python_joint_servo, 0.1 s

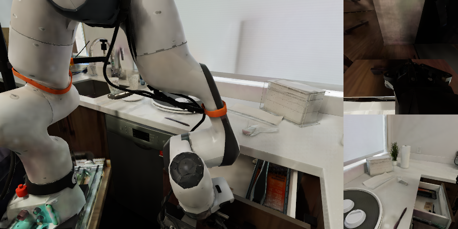R joints -22 25 10 -141 83 161 -145, 442 -70 -127, 26 34 -90, -78 63 1, 0. Camera 287 -493 432, 11 91 -39, 99 -12 0
arm.servo_j([-0.385, 0.442, 0.175, -2.455, 1.442, 2.812, -2.536])
arm.gripper.move(0.000)

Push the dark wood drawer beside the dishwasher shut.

arm.servo_j([-0.376, 0.441, 0.185, -2.450, 1.442, 2.821, -2.518])
